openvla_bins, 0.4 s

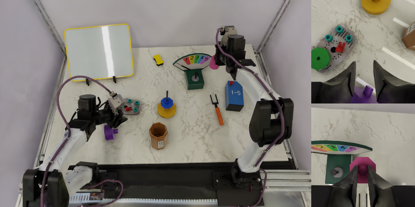R 288 -219 990, -7 -50 86, 99 -10 3, 16. L -143 54 946, 73 -19 66, 56 72 -41, 29. Camera 963, -3 -50 -87

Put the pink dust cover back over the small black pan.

95 136 132 132 121 115 0 128 128 128 128 128 128 87
